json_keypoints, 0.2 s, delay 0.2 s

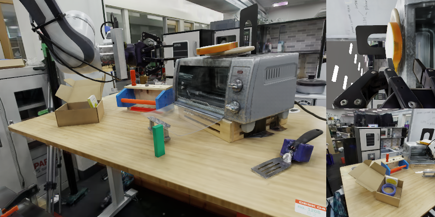R 581 -113 278, 64 -77 0, 0 1 -100, 32. Camera -25 -445 296, 81 51 -29, 51 -86 -7
{"arm": {"points": [504.3, -20.9, 278.6, 581.0, -113.4, 304.2, 581.1, -113.0, 251.8]}}

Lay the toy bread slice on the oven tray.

{"arm": {"points": [531.6, -38.9, 270.9, 608.6, -131.6, 294.9, 608.1, -130.5, 241.7]}}
